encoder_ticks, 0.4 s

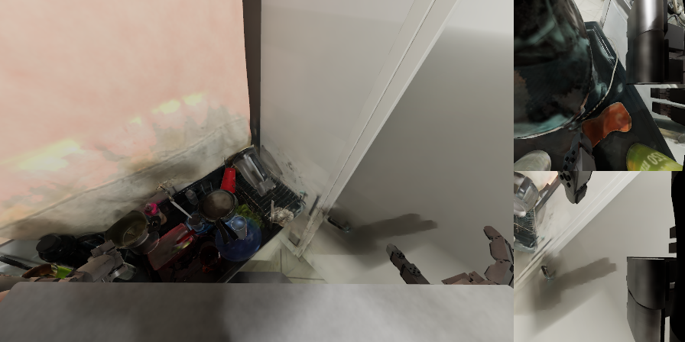R joints 78 -88 30 46 -95 -145 2, 185 -448 447, 93 1 -37, 0 100 2, 162, tips -100 4 163, -213 -171 119, -193 -198 119, -52 -80 42, -35 -101 42. L joints -99 -70 -93 24 55 -74 58, 84 715 74, -10 -22 -97, -88 47 -1, 139, tips -108 18 158, -184 168 132, -161 191 134, -46 83 41, -29 103 40. Torso joints 185. Base. Camera 36 1 958, 66 1 -75, 1 -100 -1
2933,1052,2387,2566,967,401,2066,162,-100,4,163,-213,-171,119,-193,-198,119,-52,-80,42,-35,-101,42,924,1251,988,2321,2676,1206,2703,139,-108,18,158,-184,168,132,-161,191,134,-46,83,41,-29,103,40,185,0,0,2048

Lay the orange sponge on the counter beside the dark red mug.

2933,1056,2384,2575,963,401,2056,162,-100,4,163,-213,-171,120,-193,-198,119,-52,-80,41,-35,-101,42,926,1248,982,2324,2685,1209,2706,137,-107,18,159,-183,167,133,-160,190,135,-47,84,40,-29,103,40,182,0,0,2048
